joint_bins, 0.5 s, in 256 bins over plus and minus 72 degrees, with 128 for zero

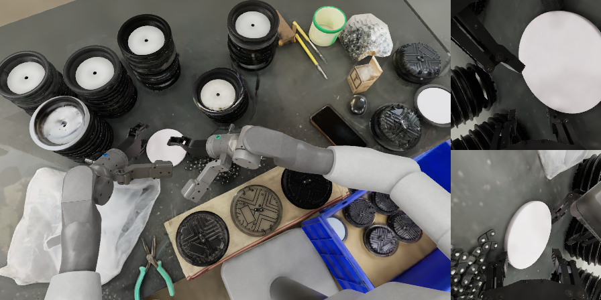R joints 60 2 -64 -69 -39 9 50, 559 171 38, 50 55 -67, 46 49 74, 62. L joints -86 51 102 -66 3 -24 -25, 640 250 34, 57 -48 -67, -51 43 -74, 44. Camera 267 159 790, 30 -12 -95, -41 -91 -1

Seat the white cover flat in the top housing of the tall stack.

129 128 129 127 128 128 129 219 127 128 128 127 127 128 126 156
